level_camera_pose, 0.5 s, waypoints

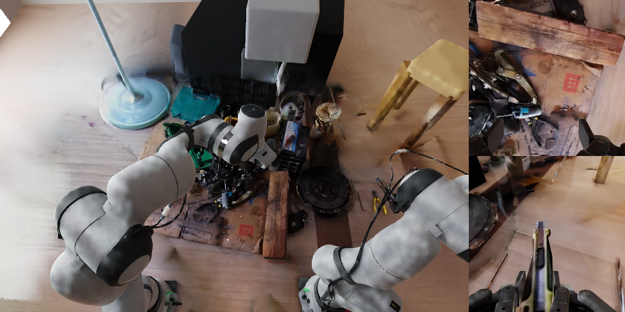R 687 1101 479, -21 66 72, 96 0 28, 36. L 46 920 475, 0 99 -11, 6 -11 -99, 89. Camera 1187, 0 84 54, 100 1 0
R672775370479566572596500528036 L512730369500599489506489401089

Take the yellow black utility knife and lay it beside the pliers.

R685786369497567574600500504000 L504729368500600491502491400090
